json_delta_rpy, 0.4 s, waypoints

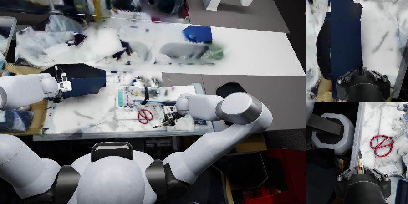R 314 -291 93, -3 17 -98, 99 15 -1, 18. L 462 299 159, 27 6 -96, -94 -21 -27, 9. Camera 0 -11 1137, 40 -19 -90, -8 -98 18

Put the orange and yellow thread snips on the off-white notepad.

{"right": {"position": {"x": 9.1, "y": -102.1, "z": -15.8}, "rotation": {"roll": 14.3, "pitch": 2.0, "yaw": -29.4}, "grip": 0.00}, "left": {"position": {"x": -0.2, "y": 0.2, "z": -0.2}, "rotation": {"roll": 0.0, "pitch": -0.1, "yaw": 0.0}, "grip": 0.00}}
